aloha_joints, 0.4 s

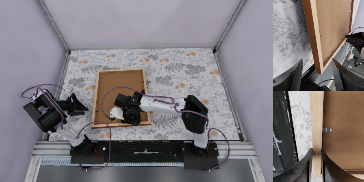R joints 66 112 88 -57 -12 -25, 127 50 81, -15 23 -96, 99 7 -14, 15. L joints 43 100 56 -76 50 46, 200 339 93, 30 -77 -56, 4 -57 82, 54. Camera -158 19 959, 49 2 -87, 1 -100 -2
[0.756, 1.738, 0.983, -1.325, 0.879, 0.810, 0.62, 1.153, 1.953, 1.535, -0.987, -0.204, -0.430, 0.17]

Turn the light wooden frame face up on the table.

[0.659, 1.717, 0.891, -1.142, 0.927, 0.666, 0.64, 1.150, 1.935, 1.563, -1.027, -0.236, -0.427, 0.00]
